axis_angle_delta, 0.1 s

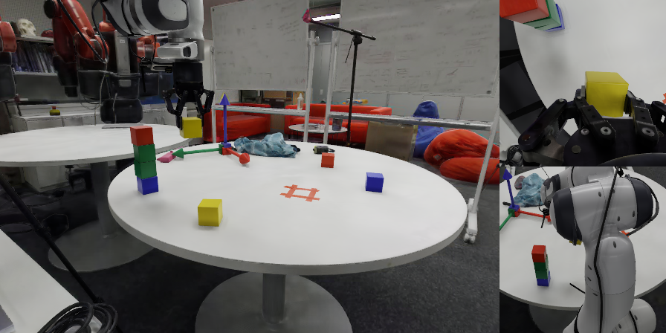R 545 15 213, 1 3 -100, 90 -44 0, 50. Camera 25 -567 324, 77 57 -28, 59 -81 1

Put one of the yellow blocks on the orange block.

position: -1.1 2.5 2.1; rotation: -0.75 0.29 0.59 2.6; gripper: 1.0
